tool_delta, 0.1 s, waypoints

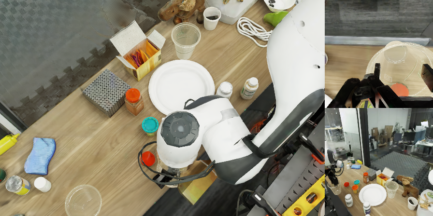R 33 899 212, 1 100 0, -69 1 -72, 58. Camera 989, 0 91 41, 100 0 0

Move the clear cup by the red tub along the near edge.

R500502505500499501499
